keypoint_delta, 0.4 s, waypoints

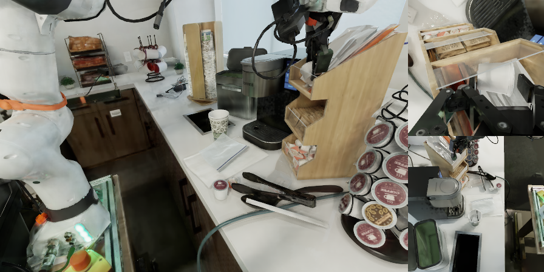R 283 140 560, 18 90 39, 13 -42 90, 62. Camera 762, -5 49 87, 100 10 0

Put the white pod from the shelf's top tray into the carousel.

R493506499503499501503498501
